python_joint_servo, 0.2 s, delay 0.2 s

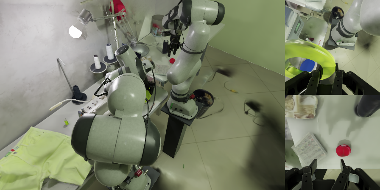R joints -12 -8 -44 -142 0 124 -44, 243 -626 162, -3 22 -98, -21 -95 -21, 64. L joints -45 -35 -19 -154 -38 125 36, 106 -85 280, -23 -32 -92, -95 -15 29, 33. Camera -279 510 1064, 39 -53 -75, -81 -58 0
right.servo_j([-0.204, -0.148, -0.762, -2.486, 0.006, 2.171, -0.764])
right.gripper.move(0.064)
left.servo_j([-0.791, -0.613, -0.332, -2.683, -0.661, 2.174, 0.636])
left.gripper.move(0.033)

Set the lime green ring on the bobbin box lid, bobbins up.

right.servo_j([-0.192, -0.157, -0.776, -2.365, 0.135, 1.838, -0.774])
left.servo_j([-0.817, -0.565, -0.261, -2.614, -0.788, 2.250, 0.746])
left.gripper.move(0.000)
